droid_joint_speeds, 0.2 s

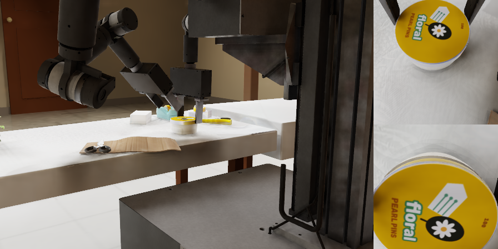R joints 153 -109 19 57 52 -96 -26, 385 -66 48, 3 1 -100, -100 -9 -3, 84. L joints -113 -90 143 -103 -38 77 23, 375 23 98, 5 -67 -74, -100 -8 0, 86. Camera -644 644 265, 81 -55 -19, -56 -83 0

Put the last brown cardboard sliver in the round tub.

[-0.01, -0.01, -0.01, -0.03, -0.01, 0.03, -0.01, 0.15, 0.00, 0.00, 0.00, 0.00, 0.00, 0.00, 0.00, 0.00]
